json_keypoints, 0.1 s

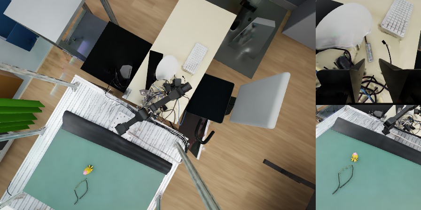R -40 594 44, -40 42 -82, 62 78 10, 34. Camera 42 332 969, -4 3 -100, 58 81 0
{"arm": {"points": [7.4, 543.8, 141.9, -57.1, 572.5, 41.1, -23.8, 614.8, 46.4]}}

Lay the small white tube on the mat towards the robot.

{"arm": {"points": [1.6, 552.7, 117.6, -63.3, 581.4, 17.1, -28.6, 622.6, 21.0]}}
